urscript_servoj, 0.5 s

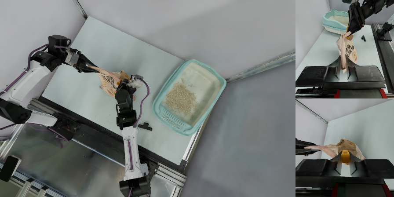R joints 37 99 77 -4 5 39, 410 14 227, 77 47 -43, 20 -82 -53, 21. L joints 2 103 85 -35 76 51, 404 168 250, 19 -96 -19, -98 -20 0, 14. Camera 313 -176 907, 11 4 -99, 44 -90 1
servoj([0.6418, 1.7320, 1.3450, -0.0645, 0.0880, 0.6799]) # right
rq_move(193) # right
servoj([0.0372, 1.7923, 1.4826, -0.6026, 1.3273, 0.8965]) # left
rq_move(213) # left

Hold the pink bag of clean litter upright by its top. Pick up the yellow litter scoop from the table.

servoj([0.5985, 1.6497, 1.1521, 0.1862, 0.0779, 0.7921]) # right
rq_move(255) # right
rq_move(255) # left
